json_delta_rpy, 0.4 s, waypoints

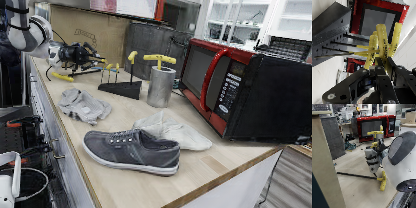R 477 163 129, 75 -66 -2, 13 12 98, 13. Camera 141 -653 306, 60 71 -37, 79 -59 17

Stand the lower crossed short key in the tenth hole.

{"arm": {"position": {"x": 4.8, "y": -1.6, "z": -11.3}, "rotation": {"roll": 0.4, "pitch": -0.6, "yaw": 0.1}, "grip": 0.01}}
